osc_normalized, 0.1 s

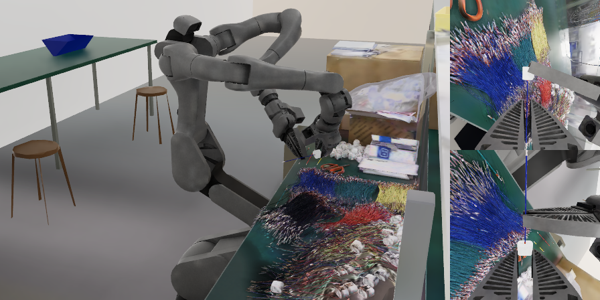R 246 -17 130, -20 66 -73, -61 50 62, 27. L 187 -58 122, 61 -53 -59, 45 -38 81, 12. Base. Camera 532 -1840 797, -32 88 -34, 94 34 0

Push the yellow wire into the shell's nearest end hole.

[0.000, 0.000, 0.000, 0.000, 0.000, 0.000, 1.00, -0.011, 0.011, 0.007, 0.000, 0.000, 0.000, 0.77, 0.000, 0.000, 0.000]
